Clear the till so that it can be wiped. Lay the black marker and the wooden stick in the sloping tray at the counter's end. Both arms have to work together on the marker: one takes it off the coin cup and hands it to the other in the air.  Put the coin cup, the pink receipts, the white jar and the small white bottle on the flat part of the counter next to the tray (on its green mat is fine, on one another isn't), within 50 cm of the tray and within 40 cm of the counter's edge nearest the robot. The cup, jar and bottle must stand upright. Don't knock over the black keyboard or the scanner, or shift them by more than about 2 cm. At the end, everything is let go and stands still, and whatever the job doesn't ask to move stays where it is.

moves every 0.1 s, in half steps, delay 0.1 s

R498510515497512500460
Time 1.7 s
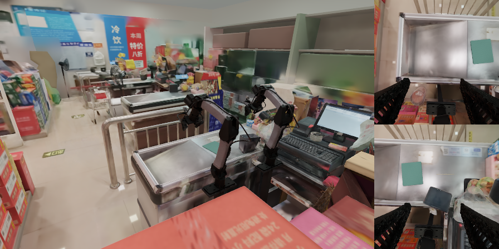C522 R625624619475588540585500552094 L505625550476589539585500552094

R496520531494522500460
R494534552492538500460
R489544565489548500477
R488550572492554500488
R489550573492560500500
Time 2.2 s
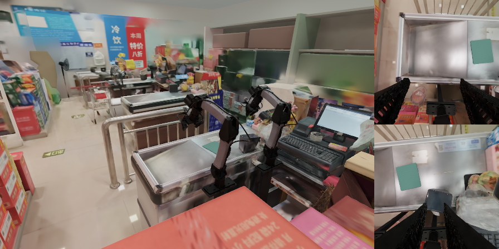C522 R624629625482591538592502538033 L505625550476589539585500552094

R489552570494562500500
R489554568496564498500
R488554566499564499500
R488554563501564499500
R488556560501564499500
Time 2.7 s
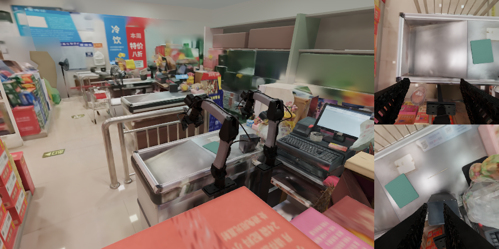C522 R621642637497594534600502504033 L505625550476589539585500552094

R487558559504564499500
R487562556504564499500
R487562553506564497500
R487564550506562497500
R486562549509562497500
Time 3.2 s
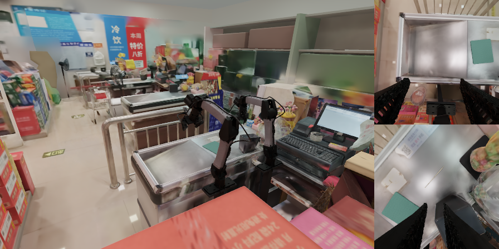C522 R619655645509595530596500472033 L505625550476589539585500552094

R486562546509562497500
R486564543511562498500
R487570539511562498500
R489572535510562496500
R492548527510546496500
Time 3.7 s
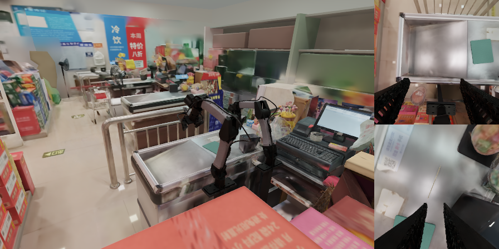C522 R615672652521595524578499438033 L505625550476589539585500552094

R495542524510540496500
R498536518512536495500
R498540518509532495500
R497542514504528493500
R498526510504520493500
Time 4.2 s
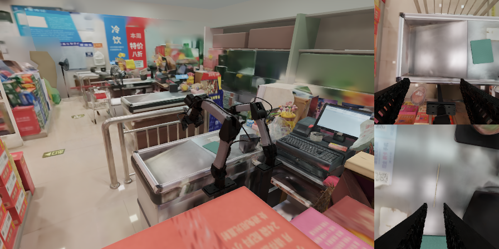C522 R614682656526594522562502422033 L505625550476589539585500552094

R501518510504514493500
R504514507504510493500
R505518509504506493500
R508522506502506493500
R510528502499506490500
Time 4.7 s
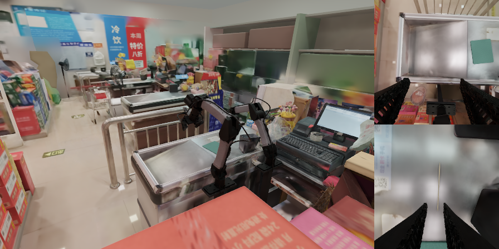C522 R613685658526594523556505418033 L505625550476589539585500552094

R514532498496506490500
R517534495496506490500
R517526495496504490500
R517522492496504490500
R514518492496504490500
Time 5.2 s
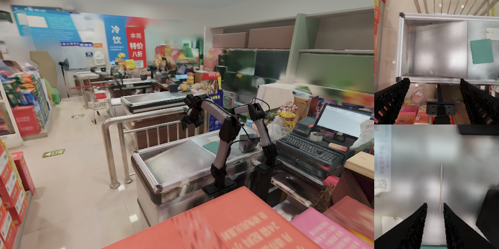C522 R613687659526594524555506417033 L505625550476589539585500552094

R516518491495502488500
R517518489495502488500
R519518491495504488500
R516516491495502491500
R512512492495502494500
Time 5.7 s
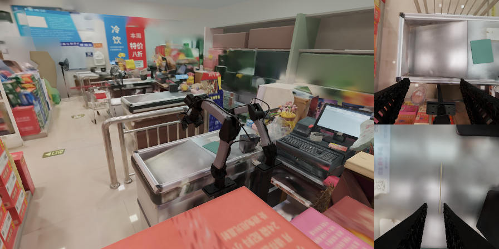C522 R613689659528593524555505417033 L505625550476589539585500552094

R507504490
R504500493
R504500493
R504500493
R502500493
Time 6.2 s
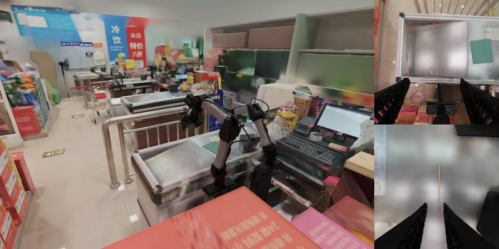C522 R614690659530593523555503416033 L505625550476589539585500552094

R500500494
hold
hold
hold
hold
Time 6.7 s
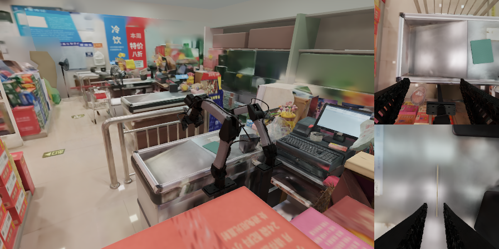C522 R615690658530593522555502416033 L505625550476589539585500552094

hold
R504512502
R507524502
R511540500
R510550507
R505554517507500504500
R499554523510500505500
R493542525510498505500
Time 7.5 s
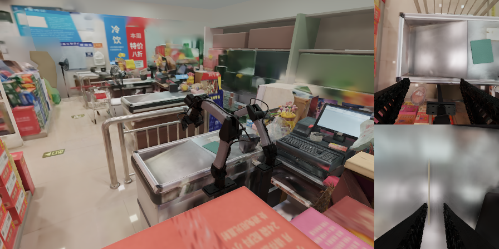C522 R617697655533593518554497416033 L505625550476589539585500552094

R492530524510498505500
R492514524510498505500
R492510521508498506500
R494510517507498504500
R495510515507498504500
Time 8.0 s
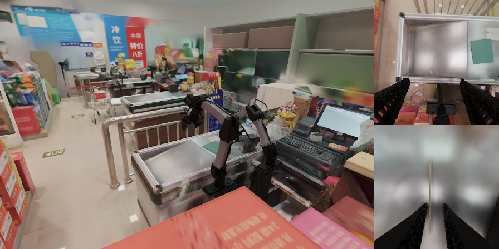C522 R617702656532593519554499416033 L505625550476589539585500552094

R494510514506498503500
R494510514506498503500
R495508513504498504500
R495508513504498504500
R497510511504498504467
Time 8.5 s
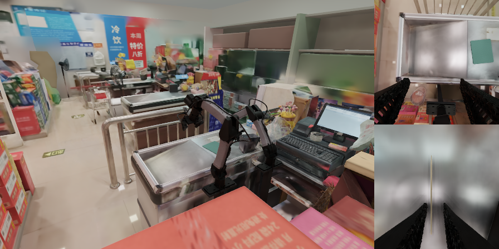C522 R617702657532593520554500416033 L505625550476589539585500552094

R497510508503498503467
R497510503500498503487
R499510499
R499510496
R499510496
R499510496
R499510496
R499490496
R500472494
R481456491496492501499
R462442486494486500499
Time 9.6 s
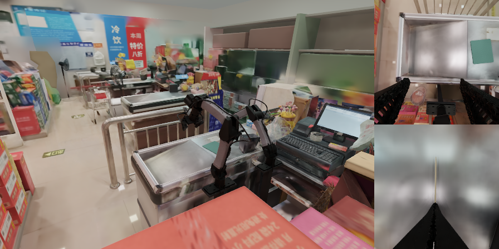C522 R617702658532592522554502416001 L505625550476589539585500552094

R464442487497486500499
R471450489497488500499
R482462487497492500499
R490462493
R490462495
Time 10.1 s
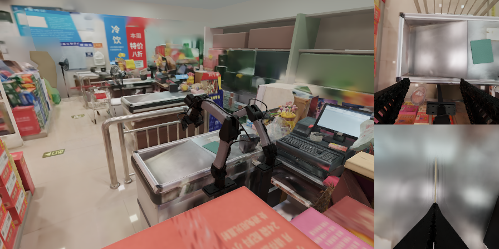C522 R614699657532592522557500418001 L505625550476589539585500552094

R490462498
R490466498
R490470498
R493476498
R494480503
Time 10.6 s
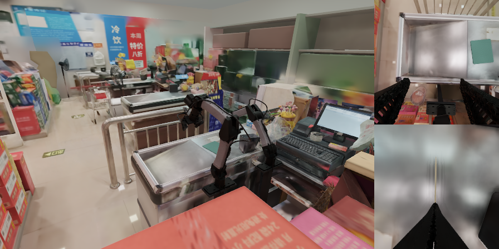C522 R614696656532592521558498419001 L505625550476589539585500552094

R496488504
R497498503
hold
R500504500
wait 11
R474500489499490499499
R446498477496480496499
R440498477496478496499
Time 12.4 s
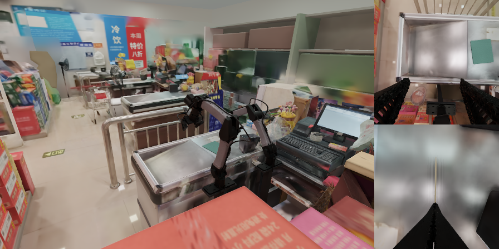C522 R612694656530593523560500420001 L505625550476589539585500552094

R429496471495474494499
R433498466493472493499
R439502464490472490499
R436508458491470487499
R434512455491470487499
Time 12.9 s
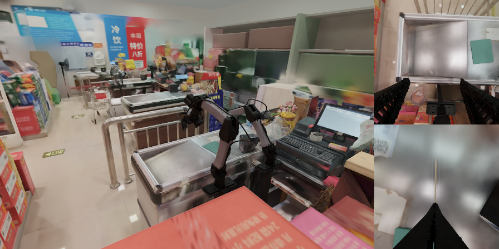C522 R598691651526592527572500431001 L505625550476589539585500552094

R438518457491470484499
R441524454491470484499
R442528453491468481499
R445526453491470481499
R442524453494468481499
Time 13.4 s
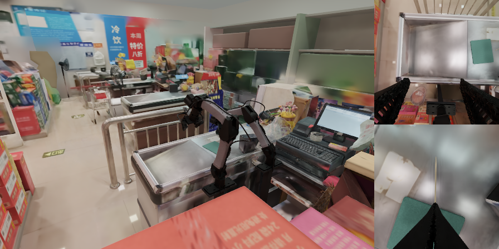C522 R580689642521593531586498448001 L505625550476589539585500552094

R442524450494468481499
R447524449496468481499
R447526449496468481499
R447526449496466481499
R445526450498466480499
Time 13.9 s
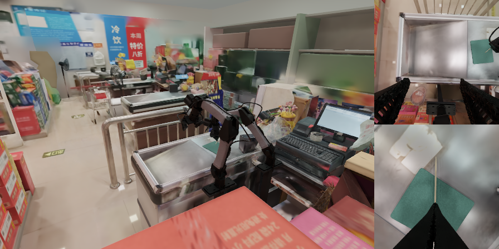C522 R565689631516593534595495468001 L505625550476589539585500552094

R448526447499466482499
R448528444501466480499
R451528444501466480499
R470528465502476482499
R473528465502476482499
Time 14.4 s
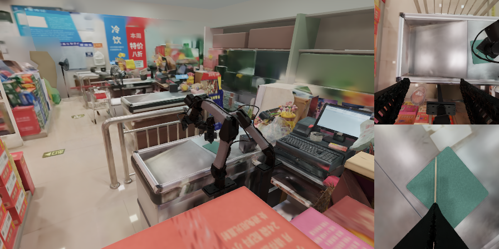C522 R551689620511592537599493490001 L505625550476589539585500552094

R470530459503472483499
R456530450503468483499
R468530459503474486499
R465534459503474486499
R468536459505474485499
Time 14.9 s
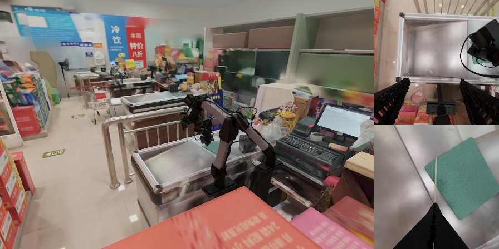C522 R542690610506592539599490508001 L505625550476589539585500552094

R455538452506468486499
R469538461503476486499
R469540455503474486499
R465542456505472487499
R461548449505470487499
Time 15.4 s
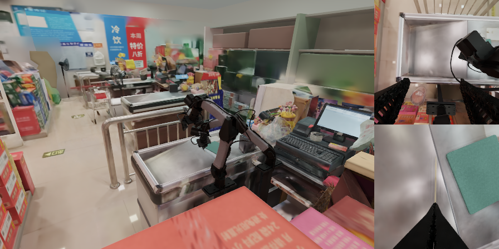C522 R533691600500592540596489524001 L505625550476589539585500552094

R470546459505476487499
R473550462506478489499
R477552472505480490499
R477552478506482492499
R474552478506484495499
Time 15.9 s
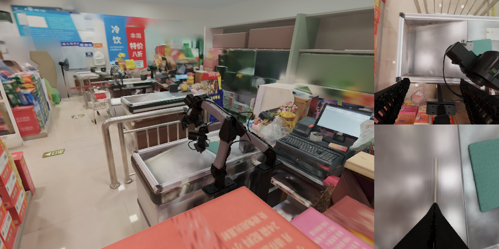C522 R528695591498592540591485539001 L505625550476589539585500552094

R472548482506486497499
R476540489506490497499
R482542498507494499499
R484544504506496500499
R490548504506498497499
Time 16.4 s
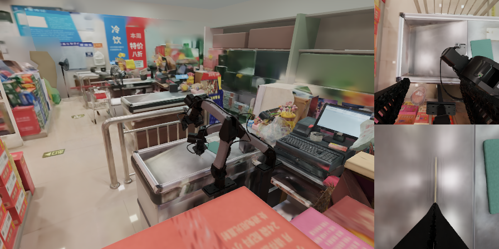C522 R525698587496592540588484545001 L505625550476589539585500552094

R494556503504498496499
R497558503506498495499
R499556501506498495499
R501554501504498493499
R503552503504498493499
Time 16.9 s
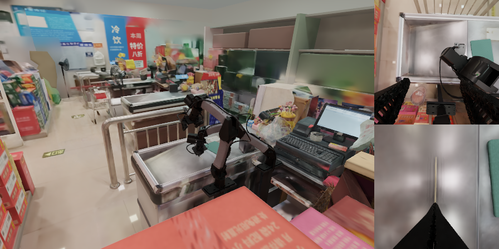C522 R524699587495592540588486545001 L505625550476589539585500552094

R503550503504498493499
R504550502504498493499
R506550503504498493499
R506548503504500493499
R506540503504500493499
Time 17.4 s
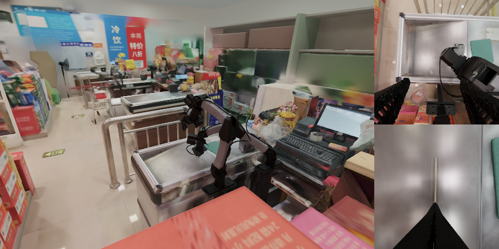C522 R524701587494592540588485545001 L505625550476589539585500552094

R501524501504500496521
R500506503504500499521
R500498503501500501515
R500496503
R501496501
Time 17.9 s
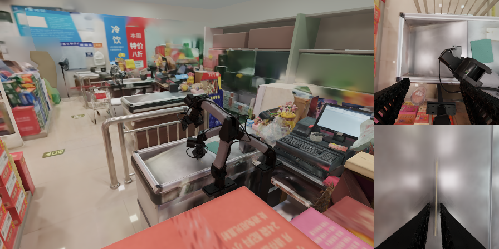C522 R524706587496591542587482546021 L505625550476589539585500552094

R501496501
R501496501
R501496501
R501496501
R501496501
R501496501
R501496501
R500496500
hold
R500482500
R500470500
R508428506499502499500
R516386515497504497500
R541362535494512497500
R569358559493518498500
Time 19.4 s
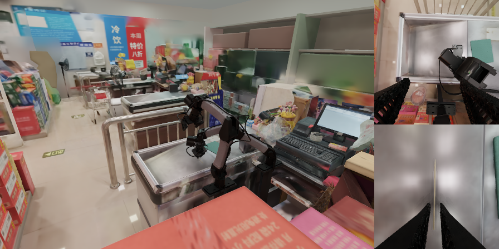C522 R524701588497591542587482545021 L505625550476589539585500552094

R590378564490522495500
R590398558489522497500
R582420541487518495500
R581436528486516494500
R580438524486516497500
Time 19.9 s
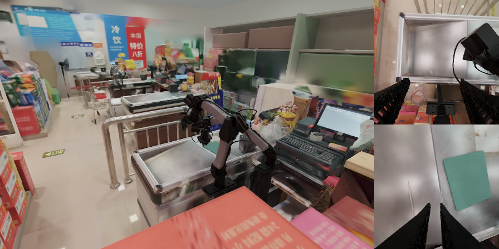C522 R538683602504592540592481533021 L505625550476589539585500552094

R580434524487516498500
R557440518490512501500
R559440519490512501500
R565444516490512501500
R579442520489514500500
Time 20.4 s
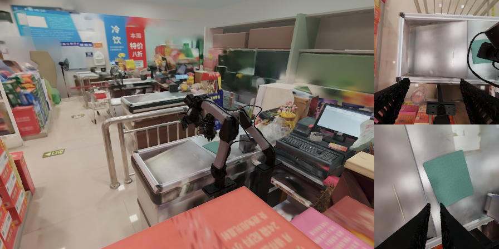C522 R548677608509593536595481526021 L505625550476589539585500552094

R563444515490510501500
R565442516491512503500
R569446512490512501500
R583446513489514500500
R565450508492510500500
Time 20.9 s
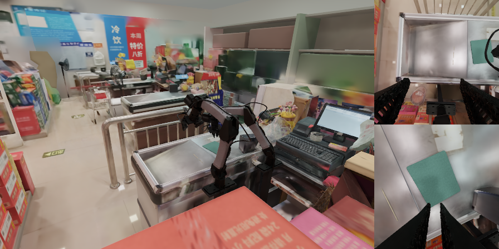C522 R561671614513594532597481518021 L505625550476589539585500552094

R569448510493510501500
R572450507493510501500
R585448509491512503500
R568452505493510504500
R571450505493512504500
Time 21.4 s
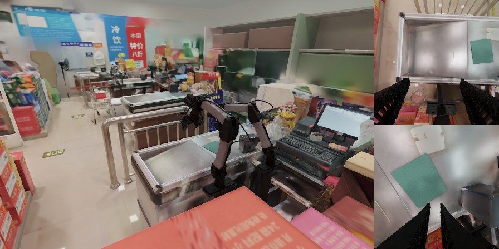C522 R572666619515594529597481511021 L505625550476589539585500552094

R573454503493510504500
R585454503491512503500
R567460498493510501500
R567458498494510503500
R572460496494510503500
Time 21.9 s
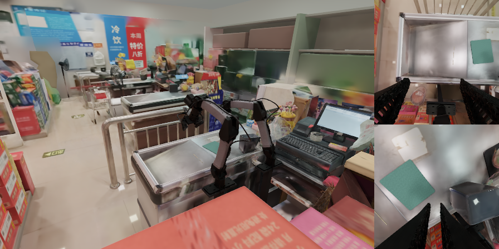C522 R587659625517595527598482501021 L505625550476589539585500552094

R581460496494512503500
R591454498496514504500
R592454496496514504500
R592456493496512504500
R570464490496508504500
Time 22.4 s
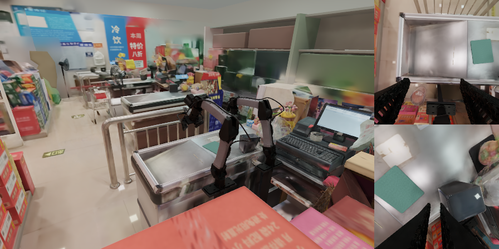C522 R603654627519595525598482492021 L505625550476589539585500552094

R570466487496508504500
R573468484496510504500
R586466483497512506500
R573468484497510506500
R570468481500510506500
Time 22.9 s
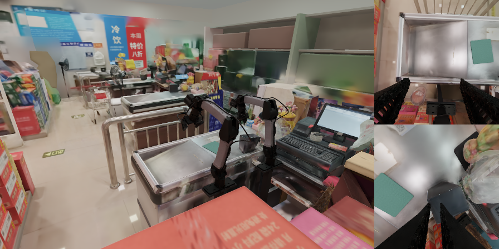C522 R619650629521595524597483482021 L505625550476589539585500552094

R570470478500510506500
R581470479500512506500
R566470483501510507500
R563472480503508506500
R565474475503508506500
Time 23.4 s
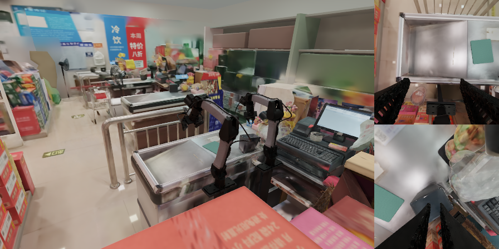C522 R634647628523595523595484472021 L505625550476589539585500552094

R576474476503512506500
R562474481505510506500
R560474480505508506500
R562476475507508504500
R570474476510512505500
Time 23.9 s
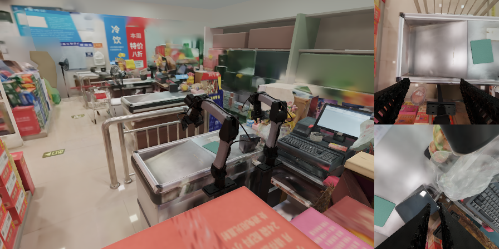C522 R649644625525594522592484464021 L505625550476589539585500552094

R554476482510510505500
R552476482511508506500
R556478481513508505500
R569476477515512505500
R554474485517510503500
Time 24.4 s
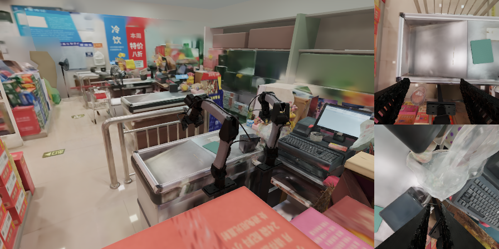C522 R662643620528594520588484455021 L505625550476589539585500552094

R551472488518508502500
R554476485518508502500
R566476480520510501500
R547476489520508501500
R546474490521506499500
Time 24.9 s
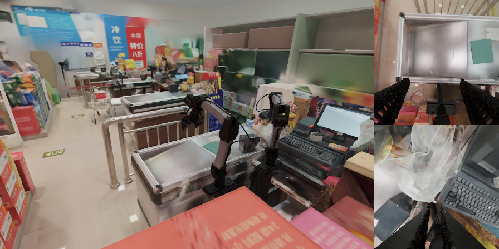C522 R679641612532593520580485442021 L505625550476589539585500552094

R550474489523506498500
R563474480524512497500
R567470476526512495500
R565470475526512492500
R562470481527510491500
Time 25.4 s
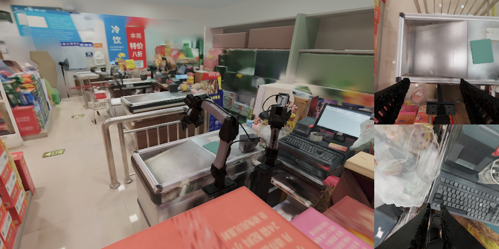C522 R692640604536591521572487432021 L505625550476589539585500552094

R562470478526508490500
R564468478529508487500
R562466481529508487500
R562466478529508484500
R563464477529508484500
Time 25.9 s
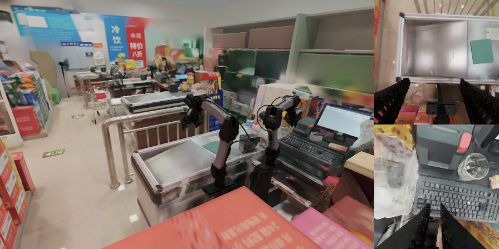C522 R705639593543588521560490421021 L505625550476589539585500552094

R562464478528508483500
R562464475528506480500
R563464474529506478500
R563462471528506477500
R562460475528504474500
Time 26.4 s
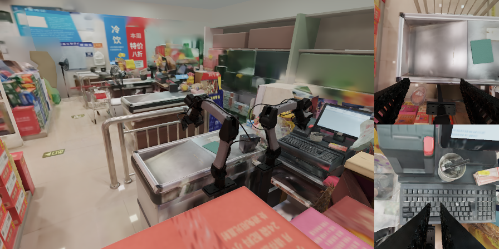C522 R716640581550584521548494412021 L505625550476589539585500552094

R556460484525502474500
R549460488522500474500
R544456495521498475500
R538456497518496475500
R534458501516496477500
